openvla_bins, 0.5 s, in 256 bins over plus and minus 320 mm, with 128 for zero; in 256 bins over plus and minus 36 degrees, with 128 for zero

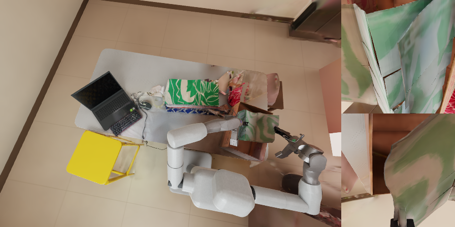R 733 102 937, 4 -42 91, -95 -28 -9, 9. L 505 66 947, 65 6 76, -75 -12 65, 9. Camera 1251, 0 -28 -96

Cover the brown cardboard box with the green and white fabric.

127 132 138 118 131 124 0 132 129 139 134 130 134 0
